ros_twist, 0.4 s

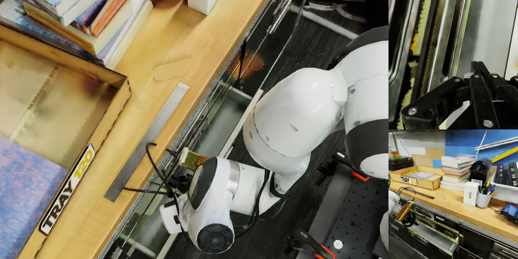R 515 137 120, 43 -43 -79, -90 -21 -38, 0. Camera 316 446 1300, 20 -34 -92, -86 -51 0

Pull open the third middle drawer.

twist: {linear: {x: 0.000, y: 0.000, z: 0.000}, angular: {x: 0.00, y: 0.00, z: 0.00}}
gripper: {position: 0.000}
